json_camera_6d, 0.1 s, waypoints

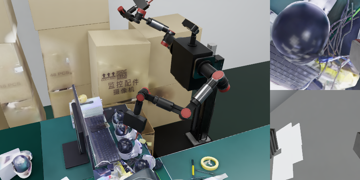R 147 -848 2189, 82 -54 -21, -48 -83 28, 70. L -26 291 1579, -20 85 48, 84 41 -36, 70. Camera 1335, 0 -83 -56
{"right": {"position": [0.147, -0.848, 2.189], "rotation": [0.323, 0.128, 0.938, -0.480, -0.831, 0.279], "gripper": 0.070}, "left": {"position": [-0.026, 0.291, 1.579], "rotation": [0.503, -0.331, 0.798, 0.840, 0.405, -0.361], "gripper": 0.070}}

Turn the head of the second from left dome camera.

{"right": {"position": [0.105, -0.820, 2.190], "rotation": [0.073, 0.169, 0.983, -0.612, -0.770, 0.178], "gripper": 0.070}, "left": {"position": [-0.032, 0.285, 1.592], "rotation": [0.657, -0.239, 0.715, 0.721, 0.477, -0.503], "gripper": 0.070}}
